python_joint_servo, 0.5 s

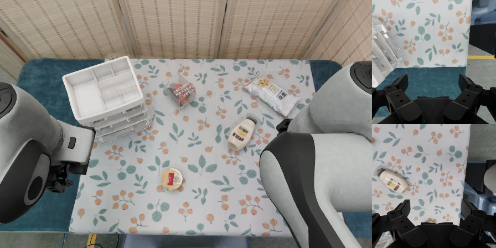R joints -1 -40 -1 -154 0 112 45, 323 -257 306, -3 1 -100, -100 2 3, 85. L joints 0 -38 -4 -156 5 119 45, 343 248 289, 3 12 -99, -99 11 -2, 85. Camera 180 -33 863, 41 0 -91, -4 -100 -1
right.servo_j([-0.014, -0.706, -0.012, -2.691, -0.003, 1.955, 0.784])
right.gripper.move(0.085)
left.servo_j([-0.004, -0.670, -0.072, -2.721, 0.091, 2.079, 0.786])
left.gripper.move(0.085)

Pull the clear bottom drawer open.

left.servo_j([0.051, -0.452, -0.311, -2.790, 0.449, 2.408, 0.633])
